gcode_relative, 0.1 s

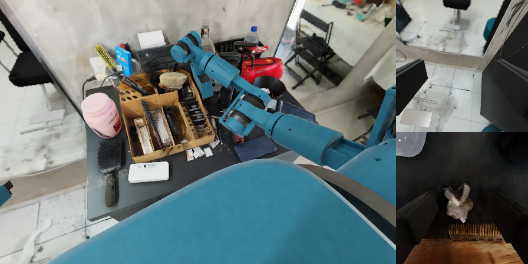R 606 -406 21, -1 -21 -98, -98 19 -3, 55. L 544 420 43, 77 -1 -64, -1 -100 1, 72. Base. Head -30 54. Camera 53 -31 649, 50 -31 -81, -50 -87 2

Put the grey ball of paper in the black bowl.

T1 G91 G1 X-0.1 Y-0.1 Z-1.4 A0.0 B0.0 C0.0 S53.9
